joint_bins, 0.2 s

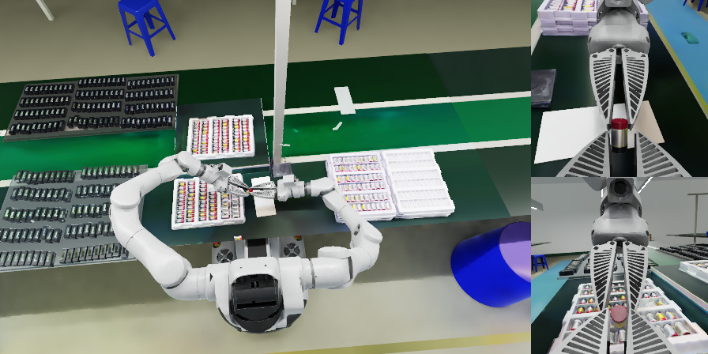R joints -61 -48 -48 -77 49 15 62, 478 -3 108, 10 99 -13, 99 -11 -7, 18. L joints -12 49 126 -85 -62 -5 -54, 480 32 106, -14 -73 -67, -99 12 7, 26. Camera -183 -22 1393, 49 -3 -87, -8 -100 -1

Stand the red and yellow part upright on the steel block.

128 128 128 128 128 128 128 28 128 128 128 128 128 128 128 67
